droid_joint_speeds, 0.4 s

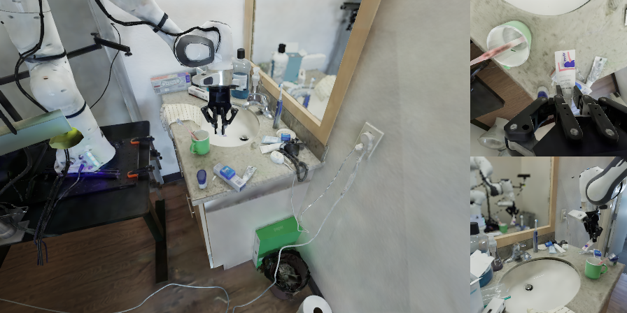R joints 17 8 -29 -129 -18 133 118, 501 -157 158, -9 -26 -96, 89 -45 4, 23. Camera 378 -809 658, 20 70 -69, 96 -26 1

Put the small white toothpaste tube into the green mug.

[0.30, -0.06, 0.13, -0.03, -0.52, -0.58, 0.49, 1.00]
